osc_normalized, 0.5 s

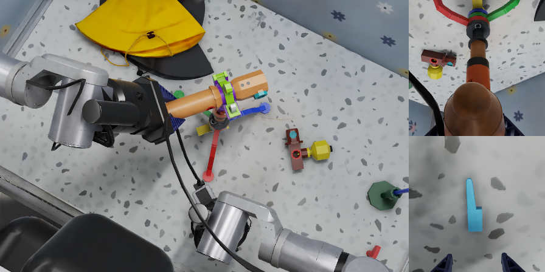R 217 -142 71, 0 1 -100, 85 -52 0, 42. L 374 62 309, 34 -31 -89, 67 74 0, 40. Camera 191 -101 1317, 16 9 -98, 48 -87 0

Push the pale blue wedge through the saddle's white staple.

[-0.007, -0.007, -0.202, 0.000, 0.000, 0.000, 0.19, 0.000, 0.000, 0.000, 0.000, 0.000, 0.000, 1.00]
